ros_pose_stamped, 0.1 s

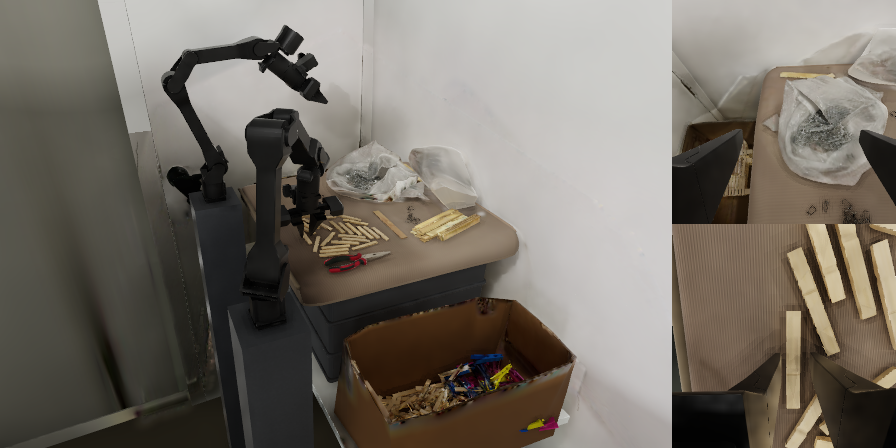R 184 -33 16, 0 17 -99, 100 1 0, 20. L 354 307 284, 77 0 -64, -1 -100 -1, 86. Camera -164 -1051 632, 34 81 -48, 92 -39 1
right_pose: {position: {x: 0.1837, y: -0.0329, z: 0.0157}, orientation: {x: -0.700, y: -0.709, z: -0.061, w: 0.061}}
right_gripper: {position: 0.0203}
left_pose: {position: {x: 0.3539, y: 0.3075, z: 0.2839}, orientation: {x: -0.905, y: 0.007, z: -0.426, w: 0.004}}
left_gripper: {position: 0.0860}

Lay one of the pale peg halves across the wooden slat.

right_pose: {position: {x: 0.1836, y: -0.0330, z: 0.0153}, orientation: {x: -0.700, y: -0.709, z: -0.061, w: 0.061}}
right_gripper: {position: 0.0187}
left_pose: {position: {x: 0.3539, y: 0.3075, z: 0.2840}, orientation: {x: -0.904, y: 0.006, z: -0.427, w: 0.004}}
